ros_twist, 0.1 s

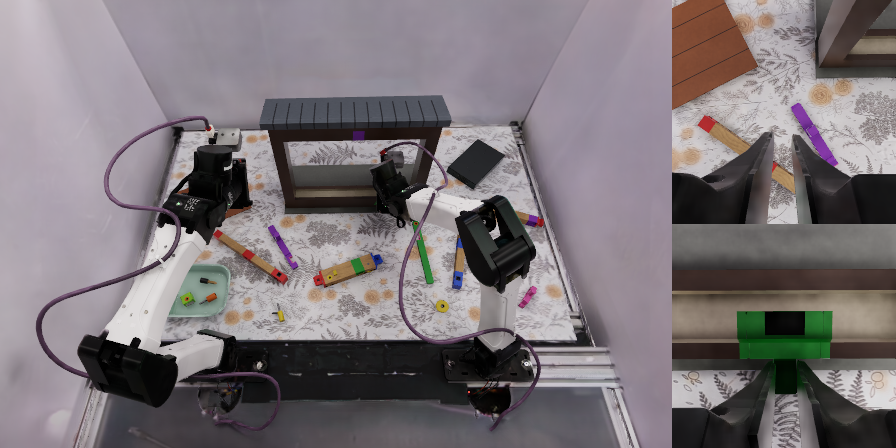R 434 -100 44, 70 0 -72, 0 -100 0, 15. L 330 251 259, 81 -1 -58, -1 -100 1, 14. Camera -179 23 949, 51 2 -86, 0 -100 -2

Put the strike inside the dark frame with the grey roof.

right_twist: {linear: {x: 0.001, y: -0.002, z: 0.005}, angular: {x: 0.00, y: 0.00, z: 0.00}}
right_gripper: {position: 0.041}
left_twist: {linear: {x: 0.000, y: 0.000, z: 0.000}, angular: {x: 0.00, y: 0.00, z: 0.00}}
left_gripper: {position: 0.014}
